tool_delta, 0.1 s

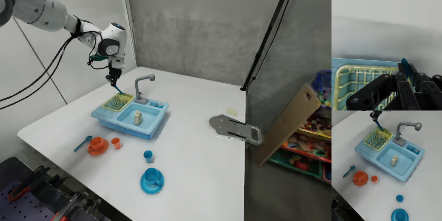R -342 380 745, -36 92 12, 33 0 94, 15. Camera 564, 0 63 78, 100 0 0

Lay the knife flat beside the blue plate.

R487486479500497503486
